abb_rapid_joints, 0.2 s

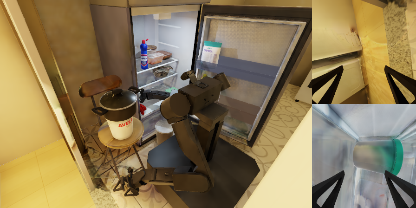R joints -46 2 40 -50 59 14 7, 689 2 429, 89 36 -27, 26 9 96, 99. L joints -46 -9 35 102 -41 -4 -31, 40 558 298, 32 80 -50, -19 -47 -86, 99. Camera -443 701 1224, 63 -53 -56, -64 -77 0
T_ROB_R: MoveAbsJ [-46.1,1.7,40.1,-50.1,58.9,14.0,7.1], vmax, fine, tool0;
T_ROB_R: g_MoveTo 99.2;
T_ROB_L: MoveAbsJ [-46.0,-9.0,35.3,102.3,-40.6,-4.1,-31.0], vmax, fine, tool0;
T_ROB_L: g_MoveTo 99.0;

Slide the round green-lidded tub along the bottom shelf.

T_ROB_R: MoveAbsJ [-47.7,0.9,41.1,-48.5,59.2,13.6,5.0], vmax, fine, tool0;
T_ROB_R: g_MoveTo 100.0;
T_ROB_L: g_MoveTo 99.7;
